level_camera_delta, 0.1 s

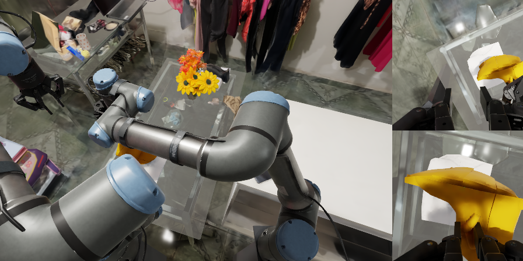R -290 772 517, 1 100 0, 13 0 99, 17. L -465 528 456, 1 100 -1, 65 0 76, 36. Camera 1031, -1 83 56, 100 2 0

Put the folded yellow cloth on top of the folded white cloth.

R464536521500500500484 L500500500500500500499
